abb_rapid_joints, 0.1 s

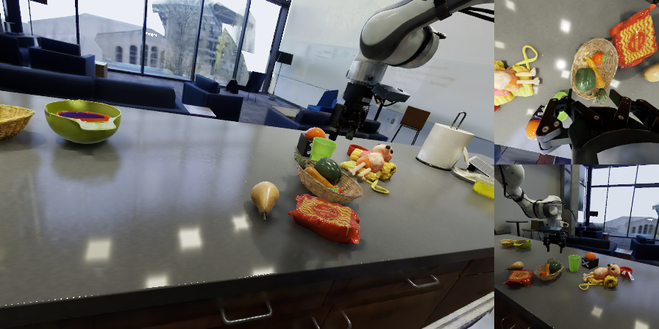R joints 2 -4 -4 -128 0 124 -13, 510 -19 164, -1 0 -100, -18 98 0, 88. Camera 10 584 336, 78 -48 -40, -43 -88 22
MoveAbsJ [1.6,-4.2,-3.8,-128.2,0.4,124.1,-13.4], vmax, fine, tool0;
g_MoveTo 87.8;

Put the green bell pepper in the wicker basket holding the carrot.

MoveAbsJ [1.6,-4.4,-3.8,-128.7,0.4,124.4,-13.4], vmax, fine, tool0;
